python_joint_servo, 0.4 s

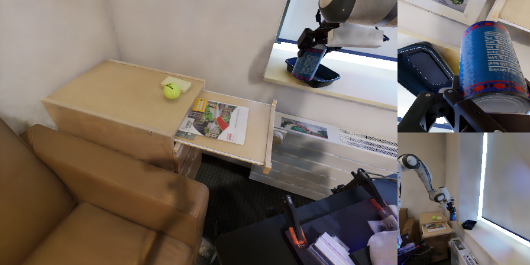R joints -7 12 -10 -139 9 177 -8, 574 -184 166, 41 -14 -90, 32 95 0, 75. Camera 61 408 451, 65 -26 -71, -31 -95 5
arm.servo_j([-0.117, 0.208, -0.169, -2.424, 0.162, 3.082, -0.137])
arm.gripper.move(0.075)

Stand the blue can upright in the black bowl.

arm.servo_j([-0.226, 0.343, -0.165, -2.232, 0.210, 3.056, -0.151])
arm.gripper.move(0.034)
